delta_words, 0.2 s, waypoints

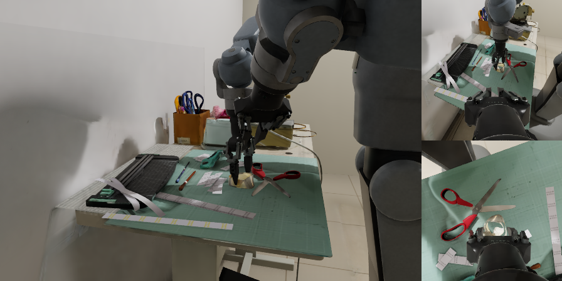R 86 312 831, 6 100 -4, -57 0 -82, 64. L 75 150 593, -9 72 69, 99 0 13, 18. Camera 334, 0 24 97, 100 0 0

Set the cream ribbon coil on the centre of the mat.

R near 1 tipaway 0 open 1 L right 0 tipaway 0 open 1
